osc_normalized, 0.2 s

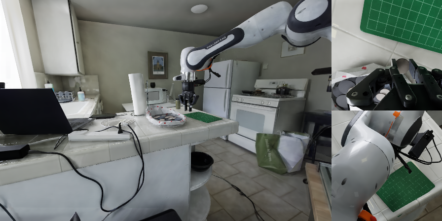R 685 -15 62, -2 0 -100, -100 4 2, 29. Camera 230 694 237, 65 -73 -21, -75 -67 -2

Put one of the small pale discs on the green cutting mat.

[-0.054, -0.146, -0.028, -0.001, 0.001, 0.143, 0.58]
